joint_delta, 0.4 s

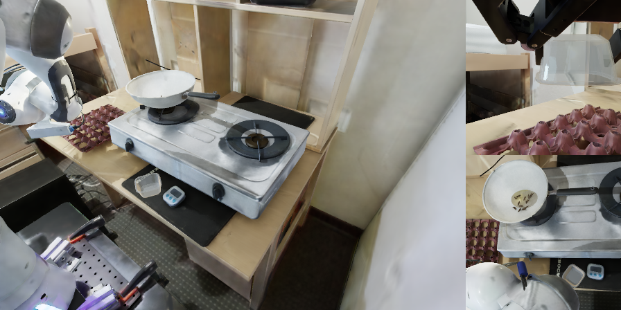R joints 12 42 47 -116 -155 141 135, 401 615 142, 61 66 -44, 73 -69 -3, 65. Camera 101 -466 624, 61 44 -65, 58 -81 -1

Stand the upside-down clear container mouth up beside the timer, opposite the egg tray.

R501502499501501497497499
